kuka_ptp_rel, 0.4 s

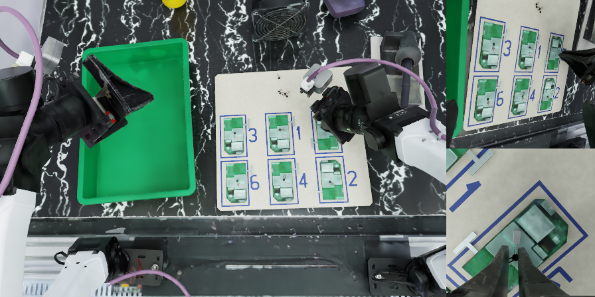R joints 24 91 46 -9 -15 -23, 310 -131 45, 41 46 -79, 78 -62 3, 5. L joints 4 56 60 -47 28 -36, 258 228 257, 68 -41 -61, 19 -71 68, 87. Camera 3 11 850, 29 9 -95, 4 -100 -8

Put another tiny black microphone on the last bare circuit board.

R: PTP_REL {A1 -0.02, A2 0.87, A3 -0.40, A4 0.57, A5 0.05, A6 0.07}
R: GRIP(1.4)
L: GRIP(87.5)
